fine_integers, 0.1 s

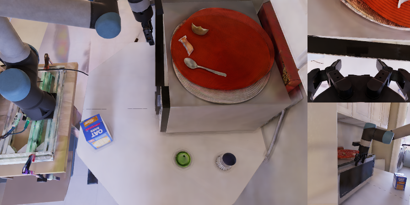R 559 187 284, 24 -2 -97, 0 -100 2, 84. Camera 515 -454 925, 4 44 -90, 100 -8 1
55903,18713,28449,30982,34,3816,8429

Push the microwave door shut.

56296,18551,28432,30988,191,3828,8422
